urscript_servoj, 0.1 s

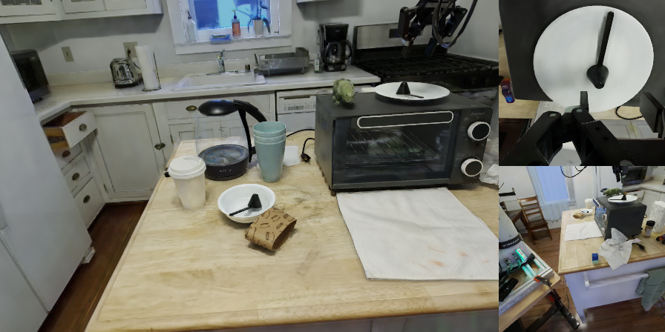R joints -17 13 -11 -100 3 129 7, 625 -303 321, 25 -11 -96, 55 83 5, 54. Camera 298 471 424, 71 -53 -46, -63 -78 -7
servoj([-0.2895, 0.2338, -0.1864, -1.7388, 0.0474, 2.2485, 0.1197])
rq_move(99)

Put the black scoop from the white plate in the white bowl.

servoj([-0.2939, 0.3054, -0.1895, -1.7129, 0.0468, 2.2900, 0.1208])
rq_move(98)
